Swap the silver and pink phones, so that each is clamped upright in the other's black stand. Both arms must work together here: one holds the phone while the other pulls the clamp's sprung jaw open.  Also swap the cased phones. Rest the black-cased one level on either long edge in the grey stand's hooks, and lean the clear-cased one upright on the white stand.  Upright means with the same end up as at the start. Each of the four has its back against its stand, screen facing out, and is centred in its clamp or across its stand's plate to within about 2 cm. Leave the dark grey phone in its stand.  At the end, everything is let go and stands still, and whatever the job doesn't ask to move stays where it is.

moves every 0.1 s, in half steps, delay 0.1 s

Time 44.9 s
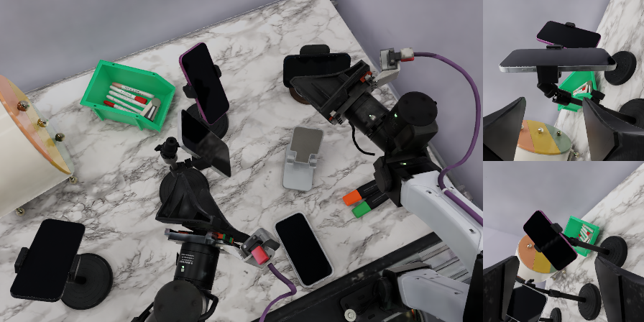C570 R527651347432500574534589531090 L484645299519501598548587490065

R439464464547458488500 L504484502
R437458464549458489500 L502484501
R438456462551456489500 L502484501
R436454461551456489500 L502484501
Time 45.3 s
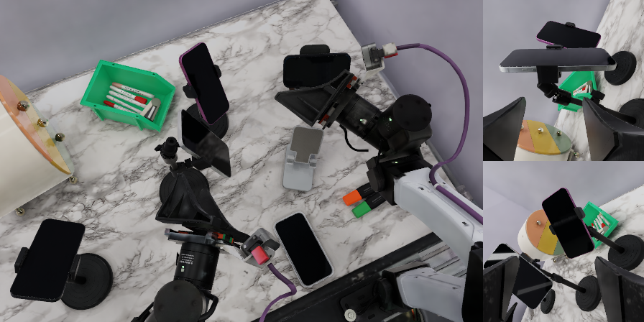C570 R518647340417490556528578555090 L484645299519501598548587490065

R439460460551456489500 L504484502
R441466461549458489500 L504486502
R442472463548458491500 L502486501
R444478464546458490500 L502488501
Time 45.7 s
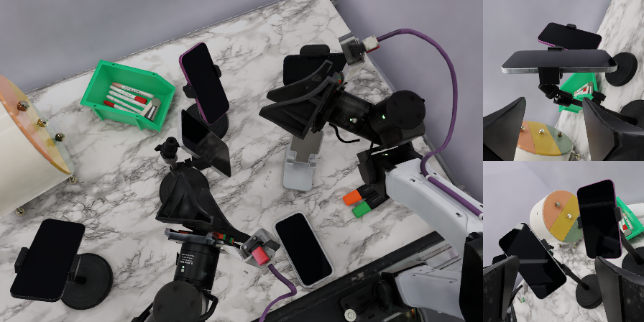C570 R511642333408484536518566573090 L484645299520500598548587490065

R443480466545458492500 L500492500
R443482466543460491500 L500492500
R442486468543460491500 L500492500
R442490472541460492500 L500494500
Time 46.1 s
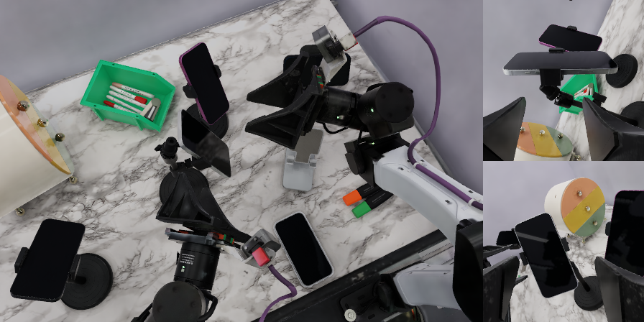C570 R502637326402482510500546589090 L484644299520499598548587491065

R441496476537460490500 L498496499
R441504480533462490500
R442506488528468491500
R446508494521474492500
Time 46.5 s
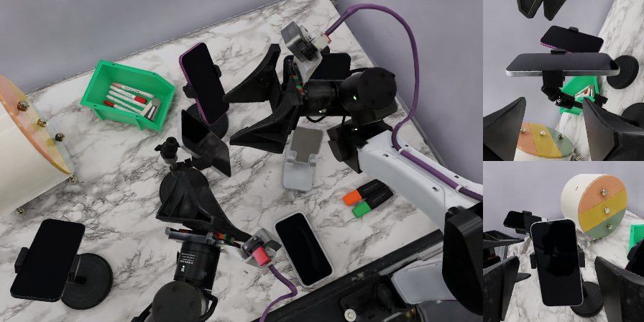C570 R494634321402484487483528594090 L485644299520499598549587491065

R461514505510484491500
R465516511501494494500
R466516513496502494500
R462514516493504495500
